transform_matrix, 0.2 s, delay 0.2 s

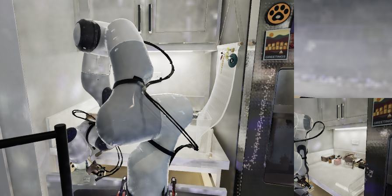R 343 256 -160, 44 -14 -89, 13 99 -8, 47. Camera -408 3 414, 98 0 -21, 0 -100 0
matrix: -0.886 0.135 0.443 0.343 0.082 0.987 -0.136 0.256 -0.456 -0.085 -0.886 -0.160; gripper: 0.047

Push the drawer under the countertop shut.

matrix: -0.888 0.134 0.440 0.337 0.080 0.987 -0.139 0.255 -0.453 -0.088 -0.887 -0.153
